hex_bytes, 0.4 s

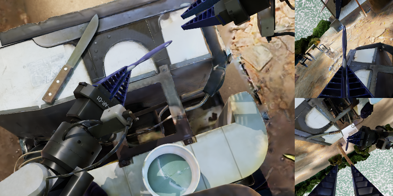R 73 755 353, -80 54 -27, -3 -48 -88, 31. L -41 840 284, 53 13 84, 62 61 -49, 8. Camera 1011, 0 96 26, 100 0 0

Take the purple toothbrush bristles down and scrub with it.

7EA7F686D8077D4836B0E7E378C8969509577ABFFF
